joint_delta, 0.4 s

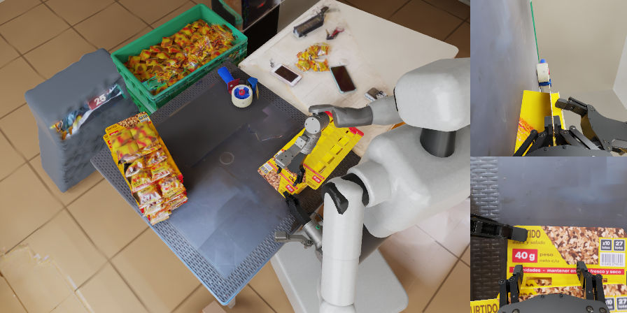R joints 49 5 -82 -79 2 41 55, 277 171 78, -17 44 -88, 93 36 0, 70. L joints 43 17 28 -86 -118 -30 -59, 228 205 59, 99 13 -1, 1 -1 100, 2. Camera -221 587 1293, 47 -20 -86, -41 -91 -2

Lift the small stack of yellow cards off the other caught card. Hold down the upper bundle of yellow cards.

R499502500498499501500501 L518524481493481523487498
